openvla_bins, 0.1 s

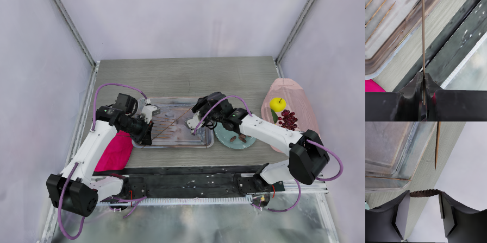R 85 -74 917, -55 -18 81, -43 -77 -47, 45. L -136 81 830, 59 29 75, 64 41 -66, 2. Camera 941, -1 -47 -88

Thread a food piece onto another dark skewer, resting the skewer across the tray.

124 126 126 128 128 129 127 128 128 128 128 128 128 0
